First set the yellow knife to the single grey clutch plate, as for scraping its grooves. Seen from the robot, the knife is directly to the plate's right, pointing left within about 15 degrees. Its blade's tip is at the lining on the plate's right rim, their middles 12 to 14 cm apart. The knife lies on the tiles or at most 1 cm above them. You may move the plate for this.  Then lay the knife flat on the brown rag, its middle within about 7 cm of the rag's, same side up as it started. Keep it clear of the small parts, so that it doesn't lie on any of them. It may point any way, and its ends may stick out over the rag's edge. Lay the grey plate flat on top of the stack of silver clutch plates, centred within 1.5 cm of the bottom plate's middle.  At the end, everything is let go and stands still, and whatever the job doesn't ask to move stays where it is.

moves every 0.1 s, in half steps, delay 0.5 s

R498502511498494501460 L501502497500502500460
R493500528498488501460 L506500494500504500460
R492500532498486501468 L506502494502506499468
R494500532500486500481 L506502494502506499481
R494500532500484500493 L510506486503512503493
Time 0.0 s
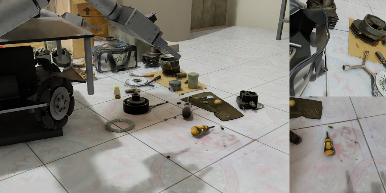C522 R516547450570561536544502410092e411528380 L437562638583536543554471421092e314528563

R492500531498484501500 L514510480504518505500
R492500531498486501500 L513512478506520504500
R494498532498486501500 L515510478506522504500
R492498532498486501500 L515512476506522504500
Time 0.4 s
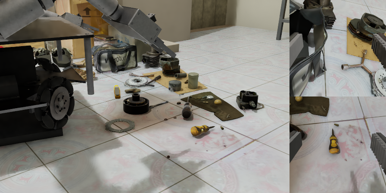C522 R515549454567563539551500414055e415529379 L437562638584536541551473419055e312527566

R492498531500486500500 L513512476506520504500
R492500532498484501500 L515512476506520504500
R494500532497484499500 L515510478506522504500
R492500532497486499500e526512512 L515512478506522504500
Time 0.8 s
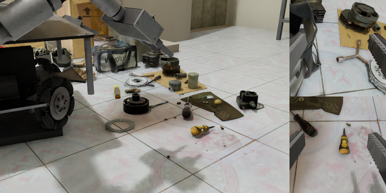C522 R514550459562564545560499420051e421530378 L439565634587538531541478412051e308527576

R492500531498486501500 L515512478506522504500
R492498532500484500500 L515512476506520504500
R492500532500484500500 L513510476506520506500
R492500532498486501500 L513512478505522507500e512484576
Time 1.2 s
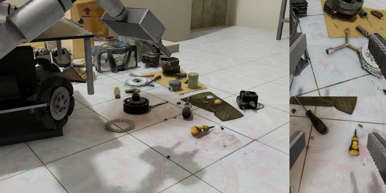C522 R512551465556566550568497427051e427532378 L442568628589541519528484405051e305525590

R492498531498486501500 L513512478504522505500
R492498532498484501500 L515512478506520504500
R492498532498486501500 L515510478506520504500
R492498532498486501500 L513510478506522504500
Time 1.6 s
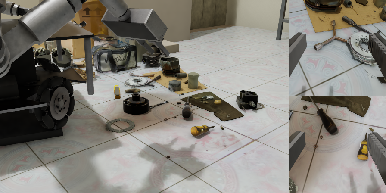C522 R511553471550567554576496435051e433534379 L444571623589544507513490401051e305522604

R490500531498484501500 L513512478506522504500
R492500531498484501500 L515512478506520506500
R492498532498484501500 L513512478506520506500
R492498532500486500500 L513510478506520504500
